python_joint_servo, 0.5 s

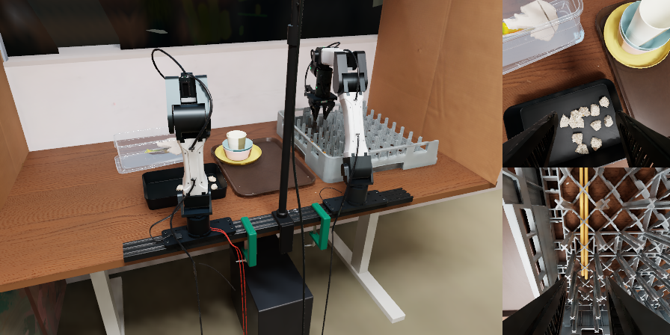R joints -9 121 114 -81 0 -10, 406 -326 149, 3 -1 -100, -1 -100 1, 39. L joints -10 73 58 -45 5 6, 313 188 171, 48 -15 -86, -29 -96 0, 60. Camera -823 367 688, 83 -27 -49, -31 -95 0
right.servo_j([-0.164, 2.109, 1.989, -1.420, -0.001, -0.170])
right.gripper.move(0.039)
left.servo_j([-0.171, 1.279, 1.009, -0.784, 0.084, 0.113])
left.gripper.move(0.060)

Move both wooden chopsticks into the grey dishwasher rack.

right.servo_j([-0.164, 2.088, 1.993, -1.427, -0.016, -0.170])
right.gripper.move(0.040)
